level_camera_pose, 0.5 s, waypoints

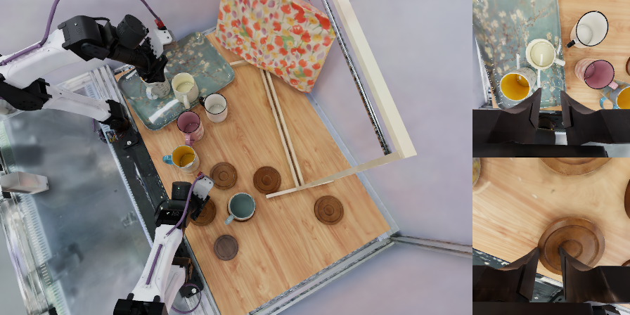R -155 905 29, 18 93 31, 83 2 -55, 36. L -244 688 445, 51 81 28, 47 1 -88, 35. Camera 931, 0 97 23, 100 0 0
R461726257518593531583502445036 L439672361551581528547501412035

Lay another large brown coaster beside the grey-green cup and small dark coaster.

R463725260522591536585501447053 L439672361551581528547501412034
